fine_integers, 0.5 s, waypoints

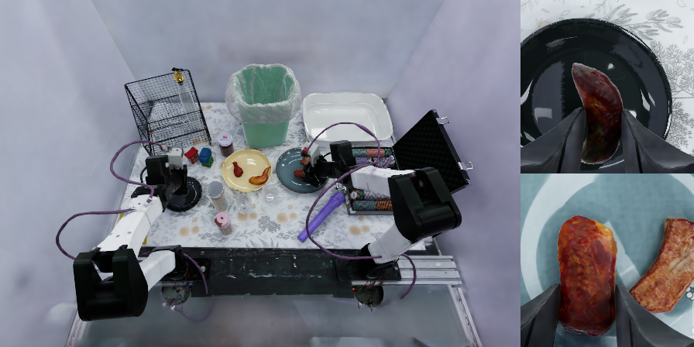R 336 -141 44, 43 64 -64, 84 -54 2, 35. L 282 321 84, 68 1 -73, -2 -100 -2, 22. Camera -119 25 848, 50 1 -87, 0 -100 -2
33629,-14112,4358,-22153,-12331,-10605,3456,28195,32078,8369,-29062,378,-11510,2237

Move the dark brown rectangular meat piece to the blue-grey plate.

33210,-13775,3066,-21968,-12497,-9848,4920,28192,32077,8360,-29075,384,-11486,1785
